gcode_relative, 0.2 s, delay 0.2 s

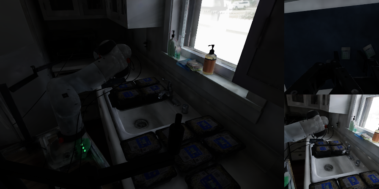R 494 499 36, 0 0 -100, -89 45 0, 36. Camera -92 -675 673, 54 66 -53, 78 -63 0

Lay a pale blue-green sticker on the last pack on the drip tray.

G91 G1 X0.4 Y0.3 Z-0.8 A0.0 B0.0 C0.0 S36.6
